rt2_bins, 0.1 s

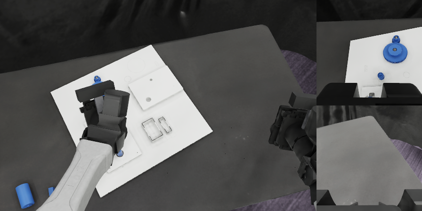R 286 -377 130, 69 -33 -65, -43 -90 1, 37. L 481 94 52, 72 32 -62, 20 -95 -25, 6. Camera 159 -2 780, 40 -13 -91, -29 -96 1

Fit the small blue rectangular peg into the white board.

0 128 128 128 128 128 128 126 129 128 127 127 127 128 255
